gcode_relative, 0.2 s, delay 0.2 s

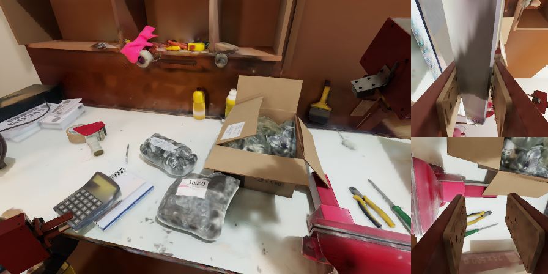R 492 -293 374, 35 -2 -94, 93 -8 35, 27. L 497 366 56, 64 -77 -1, 1 0 100, 18. Base. Camera 170 -2 535, 84 0 -54, 0 -100 1

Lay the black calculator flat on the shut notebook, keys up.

T1 G91 G1 X0.0 Y0.0 Z0.0 A0.0 B0.0 C0.0 S26.0
T2 G91 G1 X0.5 Y-2.2 Z-10.2 A-0.1 B-0.2 C0.0 S0.0
